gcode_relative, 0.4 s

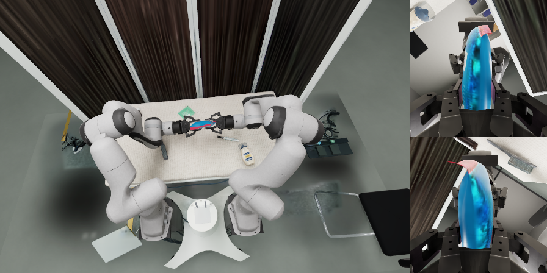R 448 -66 195, -3 100 0, -87 -3 -50, 34. L 450 -15 186, -8 -97 23, 86 5 51, 39. Camera -180 -47 1235, 47 0 -89, -5 -100 -2

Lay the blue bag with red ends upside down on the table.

T1 G91 G1 X0.5 Y-0.5 Z0.5 A0.0 B0.0 C0.0 S36.5
T2 G91 G1 X0.7 Y0.5 Z0.2 A0.1 B0.1 C-0.1 S34.8
